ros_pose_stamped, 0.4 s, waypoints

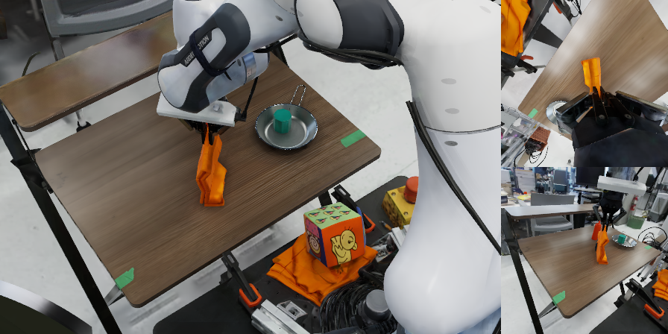R 573 47 131, 0 0 -100, 69 73 0, 9. Camera -183 439 1089, 53 -34 -78, -55 -84 0
pose: {position: {x: 0.5731, y: 0.0474, z: 0.1307}, orientation: {x: -0.371, y: -0.929, z: -0.002, w: 0.001}}
gripper: {position: 0.0092}

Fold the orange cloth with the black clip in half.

pose: {position: {x: 0.5978, y: 0.0742, z: 0.1138}, orientation: {x: -0.370, y: -0.929, z: -0.001, w: 0.001}}
gripper: {position: 0.0004}
